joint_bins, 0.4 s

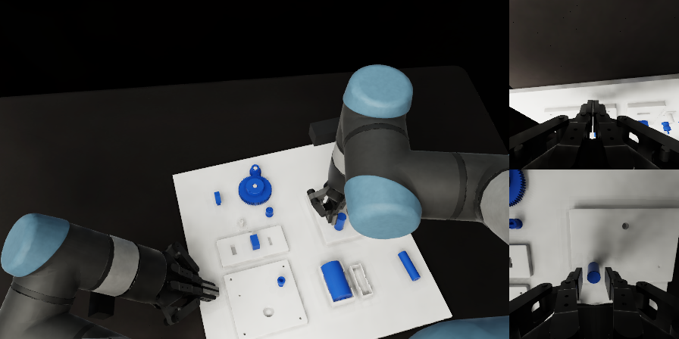R joints -185 -72 113 -131 -90 -19, 535 -163 67, 0 0 -100, 24 -97 0, 27. L joints -203 -65 139 -185 -127 -124, 417 61 33, 5 -67 -74, 100 7 0, 1. Camera 153 -10 755, 57 -1 -82, -2 -100 0

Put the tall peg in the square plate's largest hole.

128 129 128 127 128 128 83 128 128 128 128 128 128 1
